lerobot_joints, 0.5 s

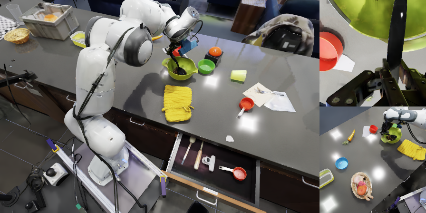R joints 6 27 1 -96 31 127 -92, 688 163 126, 8 42 -90, -99 17 -1, 21. Camera -36 -342 796, 43 35 -83, 63 -78 0
{"j1.pos": 5.7, "j2.pos": 27.0, "j3.pos": 1.0, "j4.pos": -96.2, "j5.pos": 30.7, "j6.pos": 127.1, "j7.pos": -92.0, "grip.pos": 23}

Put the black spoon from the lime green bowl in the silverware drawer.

{"j1.pos": 6.1, "j2.pos": 22.2, "j3.pos": -0.5, "j4.pos": -88.9, "j5.pos": 27.3, "j6.pos": 115.7, "j7.pos": -85.2, "grip.pos": 0}
